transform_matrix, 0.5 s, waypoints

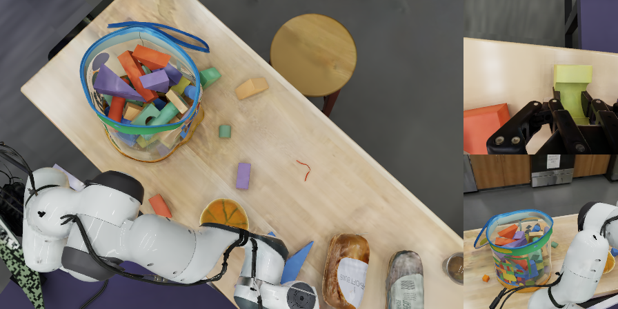R 605 95 22, -1 -25 -97, -99 10 -2, 31. Camera 421 216 1436, -10 14 -99, 85 53 -1
matrix: -0.104 -0.995 -0.006 0.605 -0.963 0.102 -0.250 0.095 0.249 -0.020 -0.968 0.022; gripper: 0.031

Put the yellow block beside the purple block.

matrix: -0.105 -0.994 -0.019 0.603 -0.971 0.107 -0.212 0.099 0.212 -0.004 -0.977 0.019; gripper: 0.055
